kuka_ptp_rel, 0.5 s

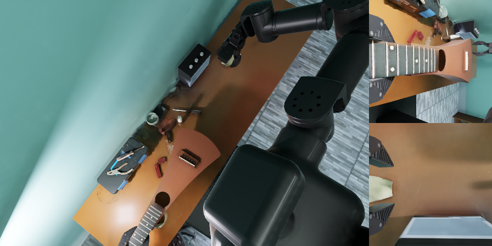R joints -54 -97 92 -100 -8 7 50, 289 -541 90, 1 2 -100, 100 -10 1, 63. L joints 43 80 -4 -85 40 -46 -63, 202 318 158, -2 -87 -50, -100 2 0, 51. Camera 192 13 1041, 11 -18 -98, -85 -53 0

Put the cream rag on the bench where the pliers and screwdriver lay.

R: PTP_REL {A1 0.71, A2 2.47, A3 0.83, A4 5.92, A5 0.77, A6 -3.82, A7 -0.63}
R: GRIP(68.4)
L: GRIP(9.6)
